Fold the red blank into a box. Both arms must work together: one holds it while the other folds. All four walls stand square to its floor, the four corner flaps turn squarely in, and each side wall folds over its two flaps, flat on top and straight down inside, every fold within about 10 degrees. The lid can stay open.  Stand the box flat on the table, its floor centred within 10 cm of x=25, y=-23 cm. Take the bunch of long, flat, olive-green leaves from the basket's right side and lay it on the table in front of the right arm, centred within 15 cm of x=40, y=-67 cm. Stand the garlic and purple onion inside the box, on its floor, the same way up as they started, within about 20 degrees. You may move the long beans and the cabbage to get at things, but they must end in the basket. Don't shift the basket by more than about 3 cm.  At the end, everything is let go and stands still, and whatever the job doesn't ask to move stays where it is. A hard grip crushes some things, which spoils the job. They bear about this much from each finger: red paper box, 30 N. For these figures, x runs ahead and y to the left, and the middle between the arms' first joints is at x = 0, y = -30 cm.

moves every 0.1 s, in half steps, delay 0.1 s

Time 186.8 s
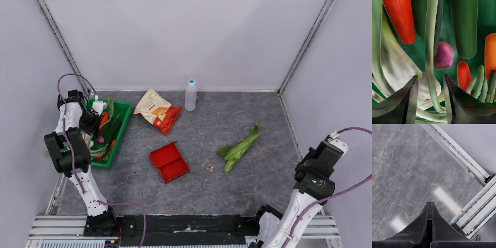C556 R613680329553565554573498431000 L395728388510596525593500464029

L502514504
L502514504
L502514504
L503510502
L502504501
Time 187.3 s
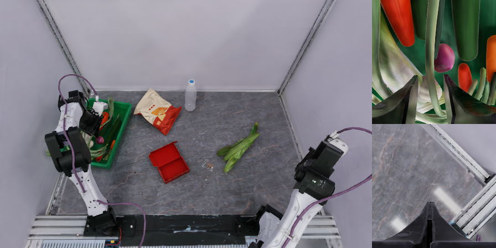C556 R613680329553565554573498431000 L394730388510597524593500464029

hold
hold
hold
L500498500500500500472
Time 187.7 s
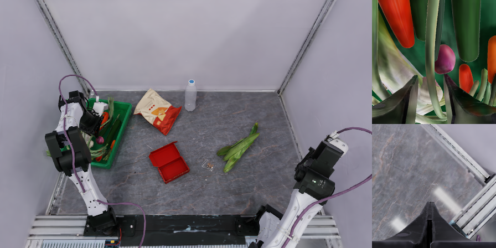C556 R613680329553565554573498431000 L394730388510597524593500463029

L500498500500500500472
L498498499500498500482
L500498500500498500491
L500498500500500500491
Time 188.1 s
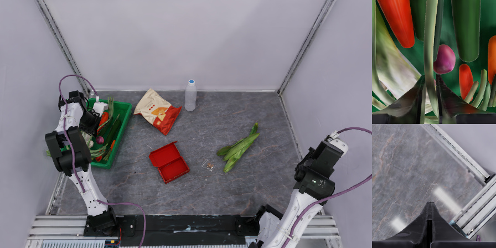C556 R613680329553565554573498431000 L394730388510597524593500463010

L500498500500500500491
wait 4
L502484492496500500491
L505468484492500498491
L502454492496500500491
L497440505502498501491
L497456505503502502491
L500470500502504501491
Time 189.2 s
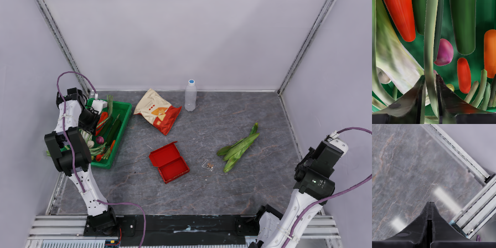C556 R613680329553565554573498431000 L394725388510597524593500463010

L489484487
L476486479
L464484474
L456484469
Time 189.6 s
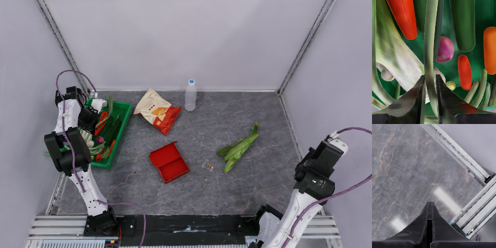C556 R613680329553565554573498431000 L393724388510597523592500461010

L447482471503498499491
L450482478506496501491
L465480484506498501491
L479492488
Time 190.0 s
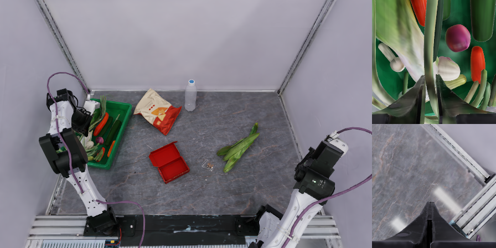C556 R613680329553565554573498431000 L386724385509597524593500463010

L489500491
L493504491
L494504490502500501491
L495504485
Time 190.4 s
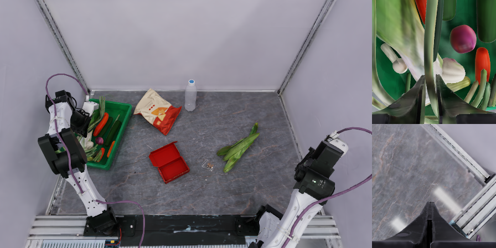C556 R613680329553565554573498431000 L385726385509596525593501462010

L499508483499500497491
L500512481
L501514479496500495491
L501512479496498495491
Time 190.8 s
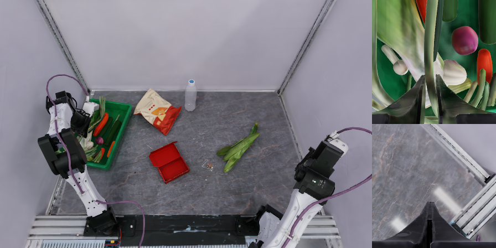C556 R613680329553565554573498431000 L385726385508596526592502462010

L501510479496498495491
L501508479493498496517
L501508479494498494517
L501508479494498494515
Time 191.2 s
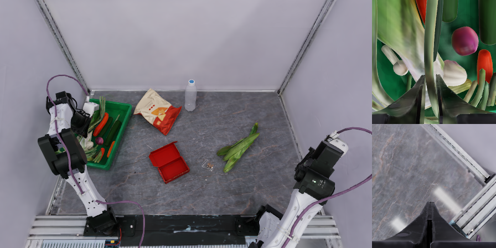C556 R613680329553565554573498431000 L385727385508596526592502462018

L500506481496498495500
L499504486
L501500491
L501496498
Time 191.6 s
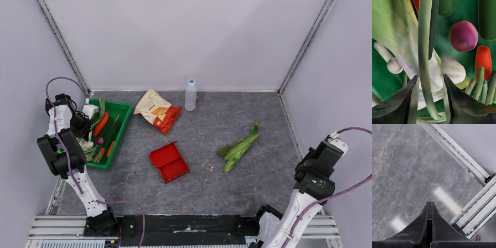C556 R613680329553565554573498431000 L385728382510597523593499463026

L500494500
L499494502
L499494502
L499494502
L499494502
L499494502
L499494502
L499494502
L499494502
L499494502
L499494502
L499494502
L499496502
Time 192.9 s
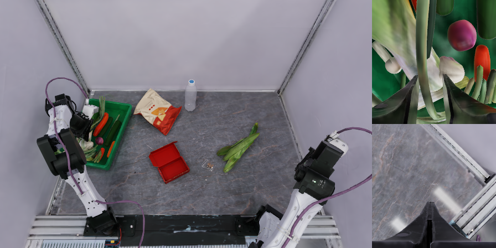C556 R613680329553565554573498431000 L385728382511597523593499463026

hold
hold
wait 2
L505476491494500499500
L509450480490500497500
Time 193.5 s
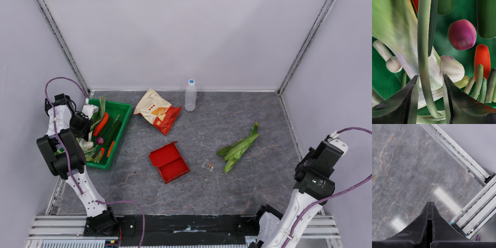C556 R613680329553565554573498431000 L385728382511597524593499463026

L505430487493508500500
L499424497498516503500
L506442501498530508500
L515460502497540510500
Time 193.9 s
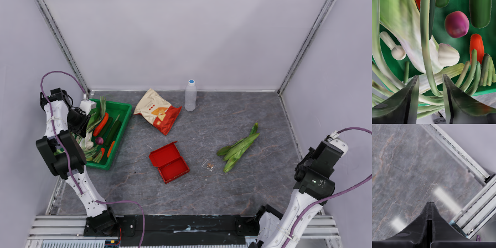C556 R613680329553565554573498431000 L385718382511597523592500460026

L526482499492548509506
L532492500491552511506
L536494505490556513507
L533494508492556514500
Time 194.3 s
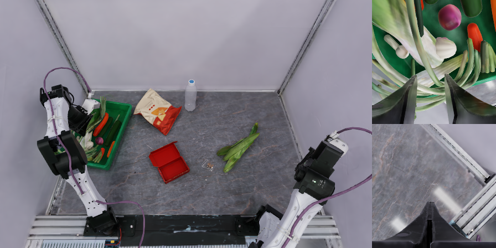C556 R613680329553565554573498431000 L387715382512597519582501443032

L531494507492556514505
L528494507494556515500
L527494505492556514506
L529494506492556514500
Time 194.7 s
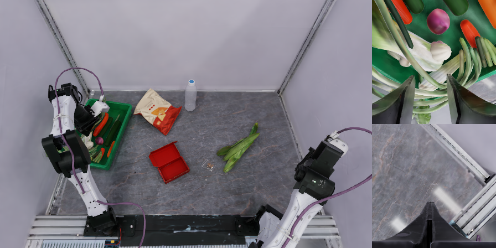C556 R613680329553565554573498431000 L392715383512598514564503424037

L530494504492556514506
L529494506494556515500
L528492503494556515505
L528492503493556517500
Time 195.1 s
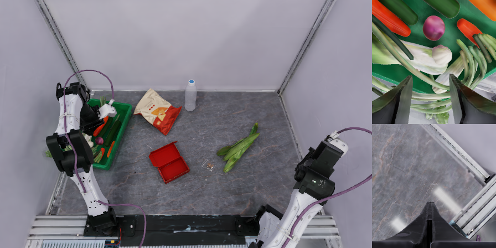C556 R613680329553565554573498431000 L396715385510599510543504410043

L529494498491558515505
L530498497489558514500
L529502494487556513506
L526504492487550513500
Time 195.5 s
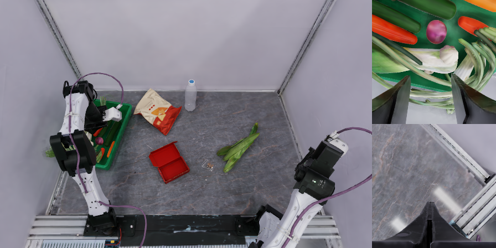C556 R613680329553565554573498431000 L400713387507600507518506402048

L521506489488542512500
L521506489488532509500
L521506489489526507500
L523506488489522507500
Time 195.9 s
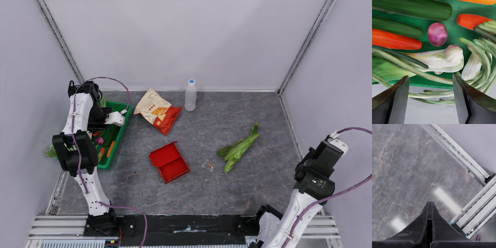C556 R613680329553565554573498431000 L403713387504600504500504400051

L523506488490520506500
L517506487491514507500
L510506487492510505500
L505506487492506505500
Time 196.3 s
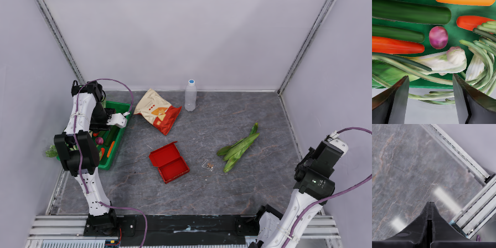C556 R613680329553565554573498431000 L405713387503600503492503400051

L506506490492504505500
L506506490492504505500
L506506490494504503500
L505506491495502501500
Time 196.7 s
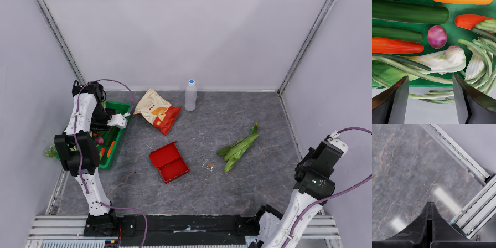C556 R613680329553565554573498431000 L405713386502600502491502400051

L501504494
hold
hold
hold
